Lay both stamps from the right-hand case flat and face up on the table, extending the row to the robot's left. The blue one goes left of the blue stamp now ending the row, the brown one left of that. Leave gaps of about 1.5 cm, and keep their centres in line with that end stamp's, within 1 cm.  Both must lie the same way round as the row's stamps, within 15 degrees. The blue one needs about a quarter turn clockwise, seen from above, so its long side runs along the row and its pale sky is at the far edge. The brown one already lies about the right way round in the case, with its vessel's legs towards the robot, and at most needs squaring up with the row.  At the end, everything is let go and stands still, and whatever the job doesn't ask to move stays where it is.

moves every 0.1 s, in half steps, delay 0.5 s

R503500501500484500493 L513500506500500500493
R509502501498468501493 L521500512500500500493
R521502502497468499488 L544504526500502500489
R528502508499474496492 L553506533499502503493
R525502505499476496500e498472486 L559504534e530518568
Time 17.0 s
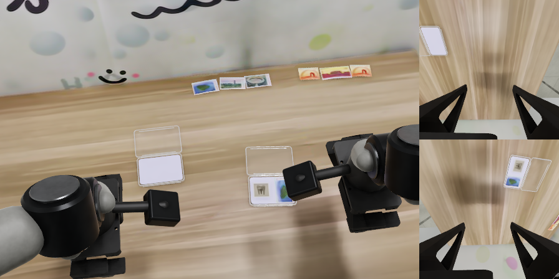C558 R552678334502600502487498599089e612590287 L463678318501600500511500401089e414592259

R525504505497476497492e496472487 L560506531500502500493e533514565
R526498515499476498492 L558506538503502501493
R526498517502476499500 L563508539503504501500
R525502507499488498500 L541504523
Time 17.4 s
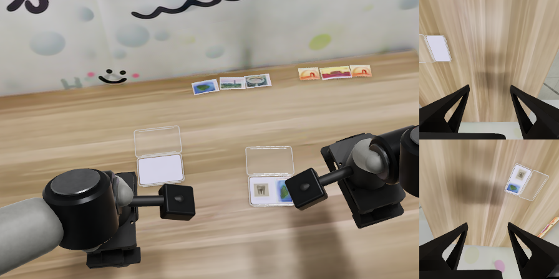C558 R552678335500600503467497594076e612587285 L469679321502600500511500401077e416595265

R528502508499488498492 L539506523500502500492
R525502511499478498492 L545512530499502503492
R533504512499478498500 L560514535
R525502507499488498500 L544506519
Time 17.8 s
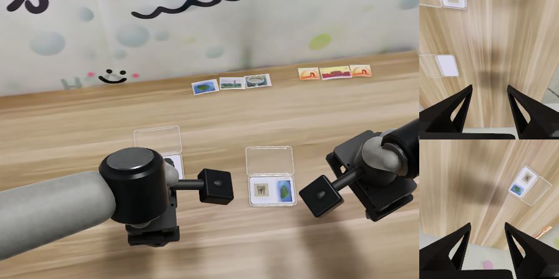C558 R555679336500600502449498586066e612583283 L482681328502600500509500400068e422600278

R525504505499486498493 L540508521498504501493
R525506507497478499493 L545516528499502503493
R533506512497478499500 L560518535501504502500
R525506505499488498500 L543510518
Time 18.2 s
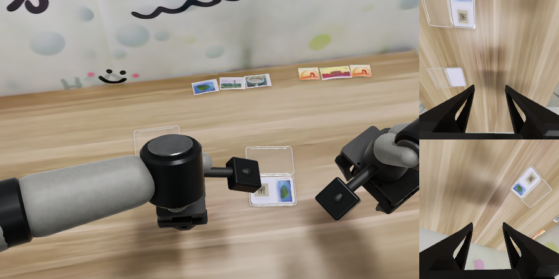C558 R558679338500600503438498578058e613582281 L491683334502600500507500400060e429605287

R522506503499486498492 L539514517498502501493
R523508505497478499492 L544522526498502501493
R531508511497476499500 L560526531
R518506505498486501500 L543516516e545504521
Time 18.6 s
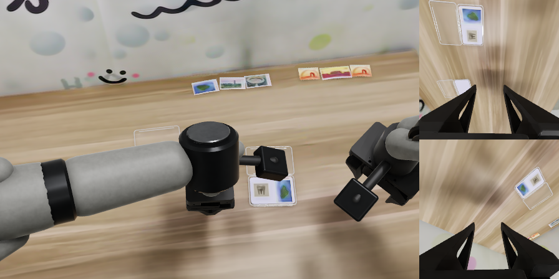C558 R562679340500600502427498569051e613582280 L501685340501600501505501400053e438609294

R511506501498484501492 L538520515498504501492e543504518
R513506502500480500492 L536528522499504503492
R516506505499482498500 L540526525
R513506502497486499500 L537522509
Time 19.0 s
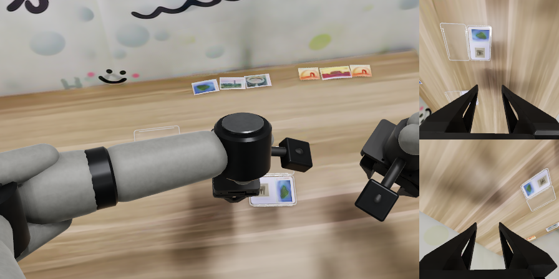C558 R567680342500600502418499558043e613582281 L510689345501600501503501400046e447612300

R509506501498478501500 L521522506
R508506499498472501500 L510524505
R508506498498478501500 L504520505
R506506498500490500500 L501516502
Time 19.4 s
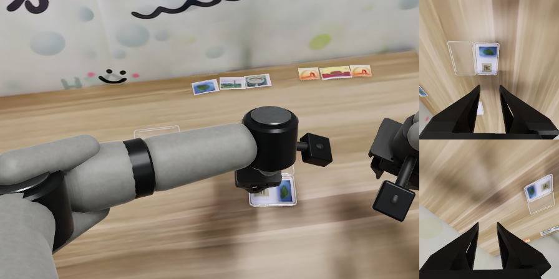C558 R569680343500600502411499546035e613582281 L519693350501600501501501400037e456614303

R504504499 L498514501
R503504497 L496514501
R503504497 L494512502
R505504496 L494510502
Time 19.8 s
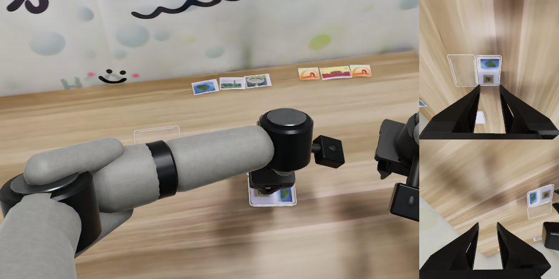C558 R570680344500600501405499531035e613583283 L523697351501600500501500400037e461617304

R505504496 L496512501
R503504497 L496514499
L496512499
L496508499
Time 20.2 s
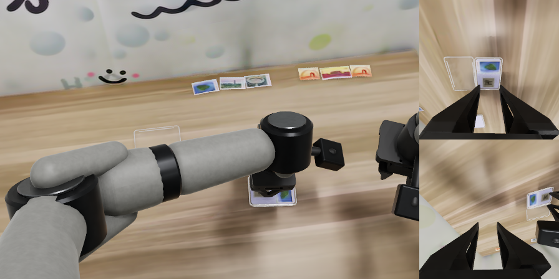C558 R571680344500600501404499528035e613583283 L524700351502600499501499400037e462619304

L494504502
L496502501
L496502501
L494502502
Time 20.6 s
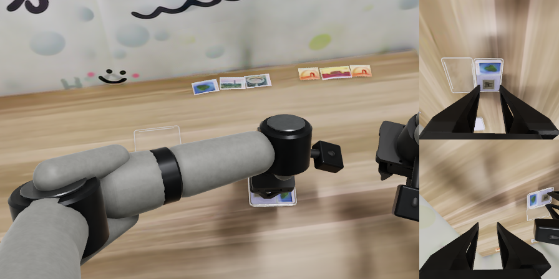C558 R571681344500600501404499528035e613583283 L524702351502600499501499400037e463620304

L496500501
L496500501
hold
L493504504
L488508508
L489512506
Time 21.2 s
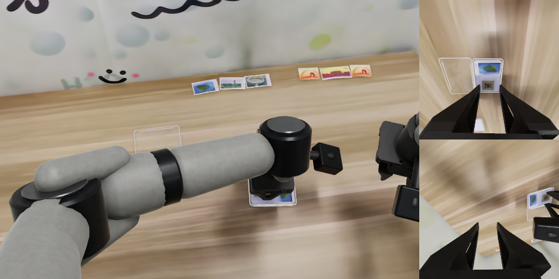C558 R571681344500600501404499528035e613583283 L524703351501600499501499400037e463621304

L491514505
L494516502
L496514499
L500510500
L500506500
L500504500500500500495
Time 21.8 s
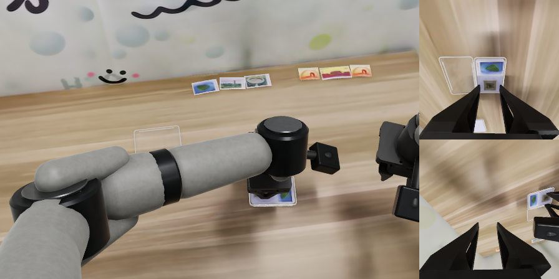C558 R571681344500600501404499528035e613583283 L523704352501600500500500400037e463621304

L500504500500500500495
L499504498500500500495
L499504498500500500495
L499504498500500500495
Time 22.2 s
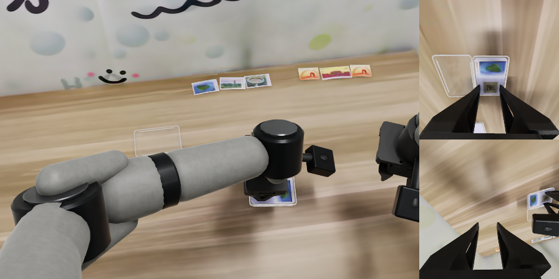C558 R571681344500600501404499528035e613583283 L522706352501600500500500400037e463622304

L499504498500500500495
L499504496500500500495
L499502496500500500495
L501502497500500500495
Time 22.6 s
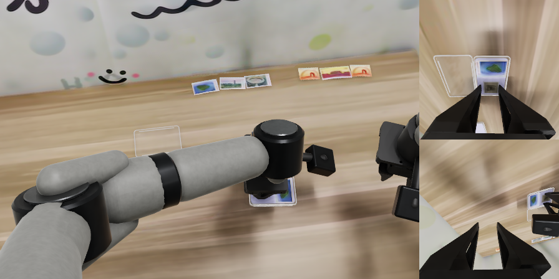C558 R571681344500600501404499528035e613583283 L522706353501600500500500400032e463622304

L501502497498500501495
L501502496498500501495
L497496497498500501509
L497490497
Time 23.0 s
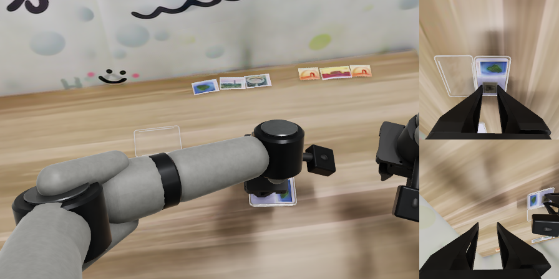C558 R571681344500600501404499528035e613583283 L522706353501600501500501400027e463622304

L499478498
L498470501
L499464503
L499460504
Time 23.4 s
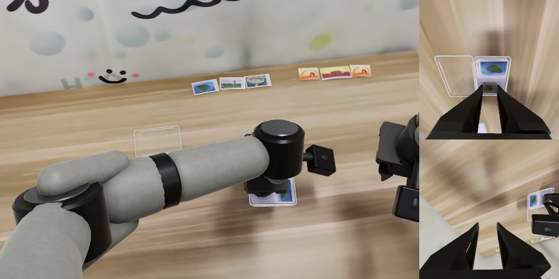C558 R571681344500600501404499528035e613583283 L522706353501600501500501400027e463622304

L499474503
L497486503
L496492501
L498492501
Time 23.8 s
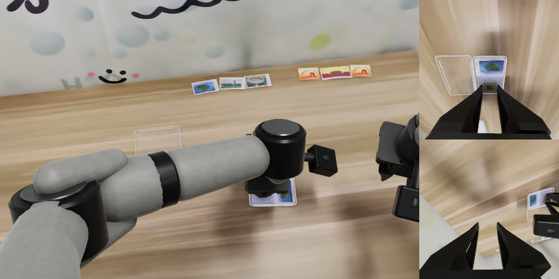C558 R571681344500600501404499528035e613583283 L522704352501600500499500400027e462621304

L500492500
L500492500
L501492502
L499494503
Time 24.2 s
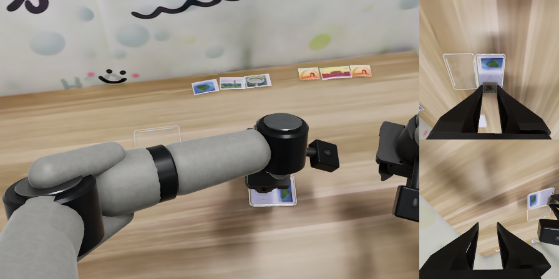C558 R571681344500600501404499528035e613583283 L522701352500600501499501400027e462619304

L500498500
hold
hold
L491492511504498499500
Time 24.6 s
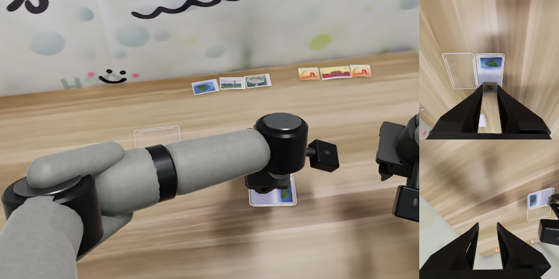C558 R571681344500600501404499528035e613583283 L522700352500600500499500400027e461619304

L483484520506498500500
L465480541511498501500
L456480552515498501500
L449482558517496501500
L470490537511500501500
L470492539513500502500
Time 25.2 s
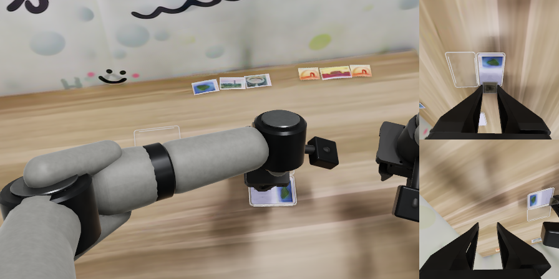C558 R571681344500600501404499528035e613583283 L521699353501600501500501400027e460618304

L460492551520498502500
L446492561524494503500
L462498538513496502500
L467502534513498502500
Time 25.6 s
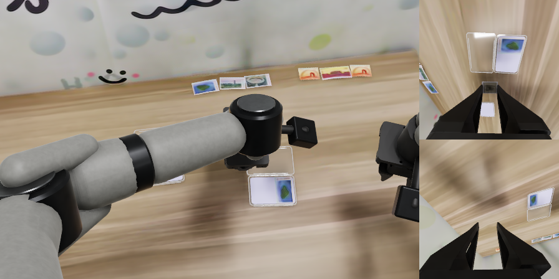C558 R571681344500600501404499528035e613583283 L513696361500600508503508400027e456616303

L460504546520498502500
L446502559524494503500
L461506536513496502500
L466508532513498502500
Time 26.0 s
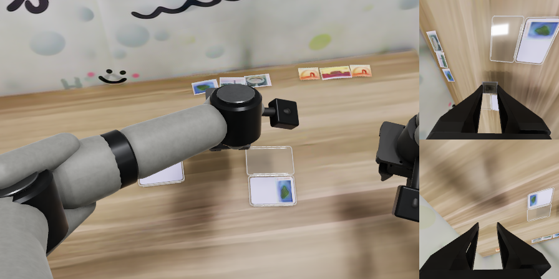C558 R571681344500600501404499528035e613583283 L505693371499598520505520402027e453615302

L462508546520496502500
L447508557521494502500
L462510533511498503500
L469512527509498501500
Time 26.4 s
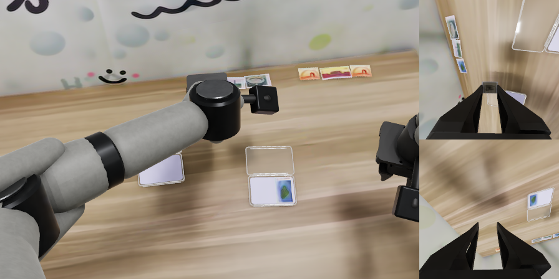C558 R571681344500600501404499528035e613583283 L498692380497595532508532406027e451616301

L474510536511500501500
L469512535509498501500
L481510527507500502500
L495506523506502500500
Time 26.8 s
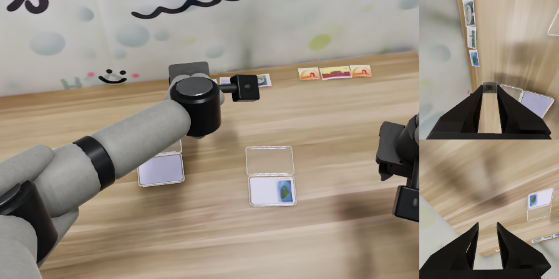C558 R571681344500600501404499528035e613583283 L490693389495590543511543410027e449619300

L495504518506502500500
L497504511
L499506509
L499506511504500499500
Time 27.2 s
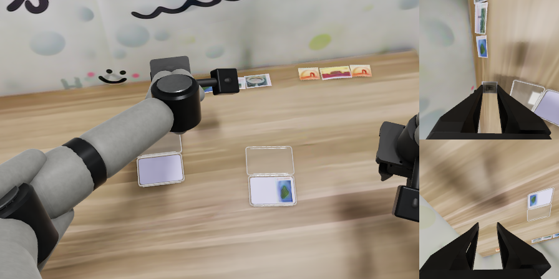C558 R571681344500600501404499528035e613583283 L482694395493588547512548413027e449620300

L497506511
L499506509504502501500
L501506510
L501506510
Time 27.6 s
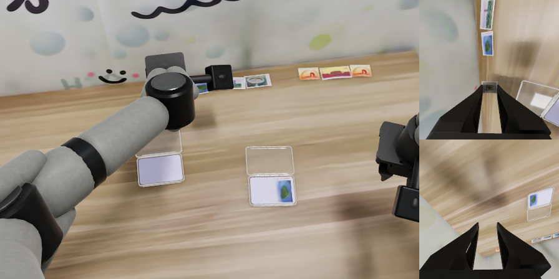C558 R571681344500600501404499528035e613583283 L480695398493586550512550414027e450621300

L501504508
L504502505
L505502503
L507502502
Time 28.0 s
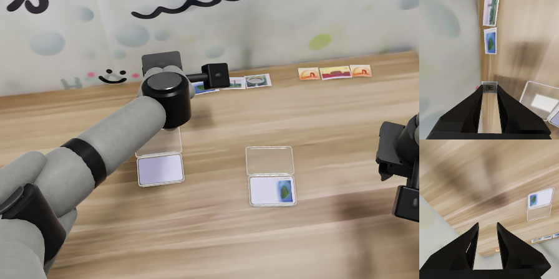C558 R571681344500600501404499528035e613583283 L479696400493586551513552415027e451622300

L505502503
L505502503
L505502503
L504502501
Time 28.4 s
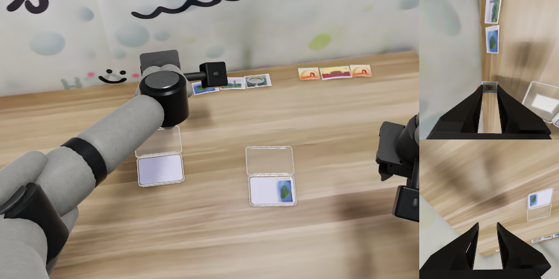C558 R571681344500600501404499528035e613583283 L478696401493585551513552415027e451622301

hold
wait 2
L494504502
L487508504
L471514507
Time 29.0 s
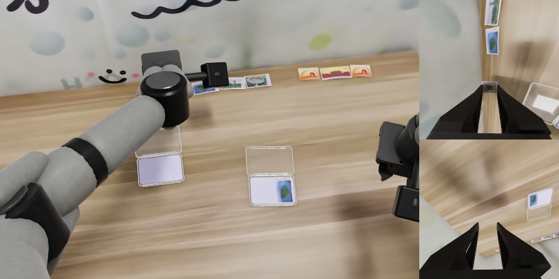C558 R571681344500600501404499528035e613583283 L479696401493585552512552416027e451622301

L459518511
L454522513
L456524512
L475522506
L490516503
L503512501
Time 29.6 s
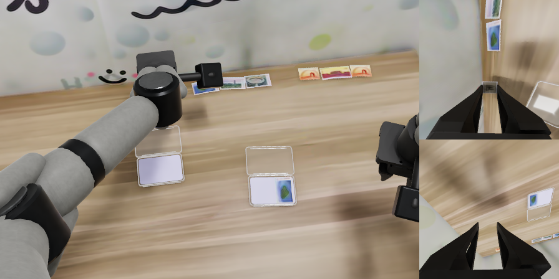C558 R571681344500600501404499528035e613583283 L475698402494585552512553416027e452623301

L503508501
L502506499
L500504500
L500502500502498499514
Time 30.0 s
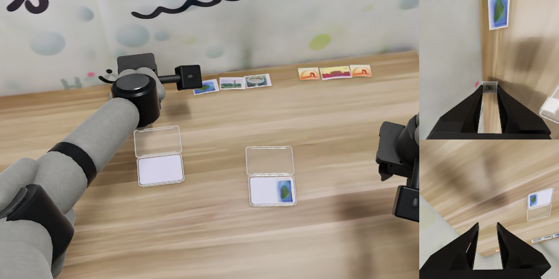C558 R571681344500600501404499528035e613583283 L467702404493585552512553416027e452624301

L500500500502500499511
L500500500500500500506
hold
hold
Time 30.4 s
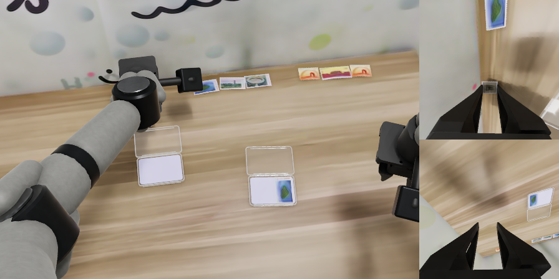C558 R571681344500600501404499528035e613583283 L467704404493585552512552416027e453625301

hold
L501492496
L501484489
L506466479
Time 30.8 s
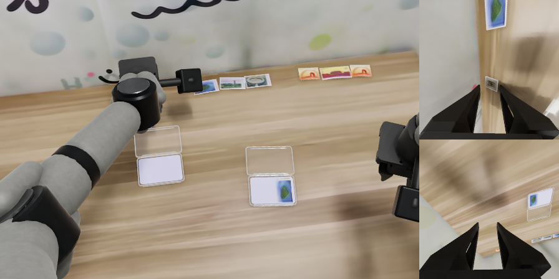C558 R571681344500600501404499528035e613583283 L467704405493585553512553416038e453625301

L504452473
L509440476
L511442475
L508462480
L502476487
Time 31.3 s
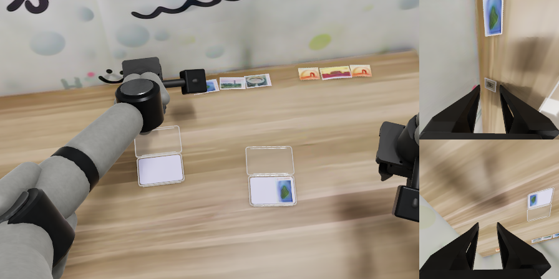C558 R571681344500600501404499528035e613583283 L470703403494585553512553416038e451624300

L497492490
L496500495
L495502497
L495502497
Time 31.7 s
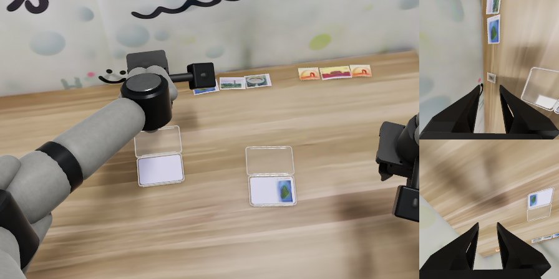C558 R571681344500600501404499528035e613583283 L474692398494584554512554417038e445620298

L497502497
L497502497
L495500497
L495500497
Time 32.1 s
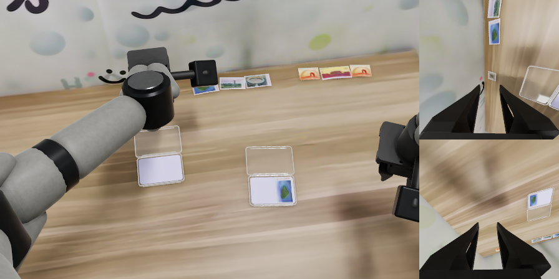C558 R571681344500600501404499528035e613583283 L474690397494584554512554417038e443618297

hold
hold
hold
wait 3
R478502505497496499500 L497494490497500499509
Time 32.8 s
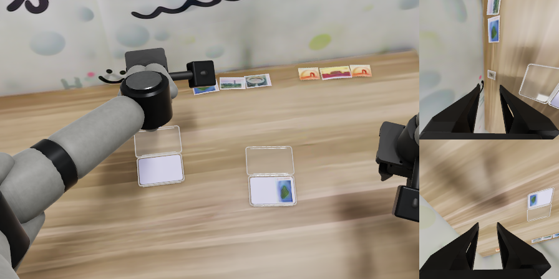C558 R571681344500600501404499528035e613584284 L473690397493585553512553416038e443618297

R456506508496494499500 L493488483494500500509
R433510513494488502500 L479480473491500499514
R425514516494486502500 L470476466489498499510
R425516516494486500500 L461474462487498500506
R447510506494490500500 L472484478492498501500
R449514506494488500500 L466486473489500499510
R445520511494486500500 L458488455482500497510
R426526511492482501500 L446482448480500498505
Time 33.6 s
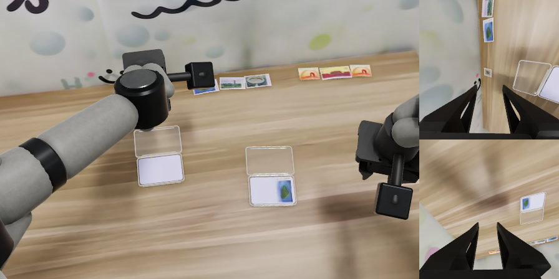C558 R562682346500600499403500523035e610587289 L472687392495587548512548413051e440615296

R447516504494486502500 L458484474489500499500
R451522505494488502500 L462490472489502499510
R449532512494488500500 L457494459484502497510
R434540511492484501500 L442494451480500498506
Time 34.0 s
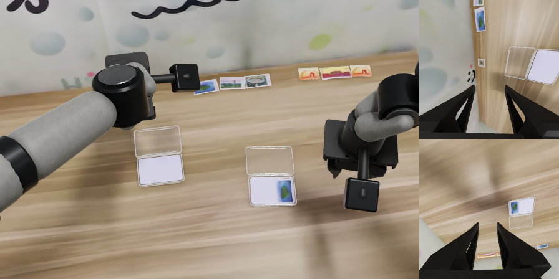C558 R552685348501600495401502515035e606593297 L466684385495592539513540409061e434609292

R452526501494488500500 L456492474489498499500
R475522502497494499500 L462494472489500497509
R487524504499494498500 L460498460482502495509
R489530504497494499500 L443496460480500498506
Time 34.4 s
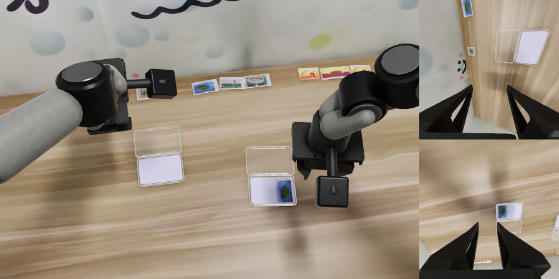C558 R543689349501600491400501507035e600599303 L459682378496595531513531406067e429604288

R485520499 L454498475487500500500
R490512501 L464500478492500501510
R497508503 L470502478491500499510
R499508503 L468502479491500499506
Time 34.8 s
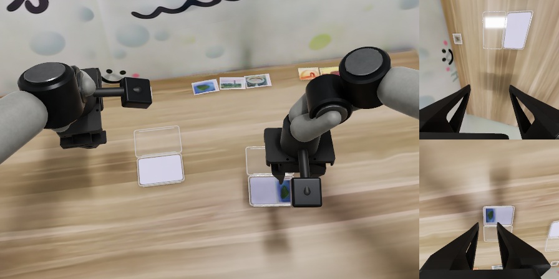C558 R534696351502599487400502500035e592607309 L449681369499598518513518403078e425599282

R498508501 L472500486
R496504501 L477498488496500499500
R496504501 L482500491
R497502503 L489500497
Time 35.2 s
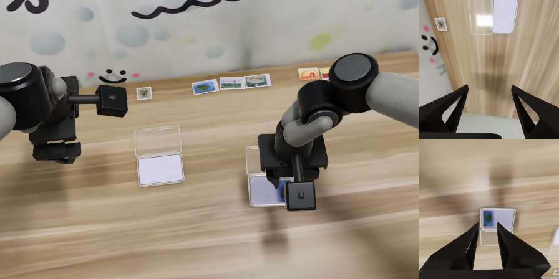C558 R532700351503599486400503498035e590610310 L441681363499600508513508401086e422596279

R496504501 L489500497497500499500
R496504501 L488500495
R496506501 L486502494
R496506501 L488500495498500501500
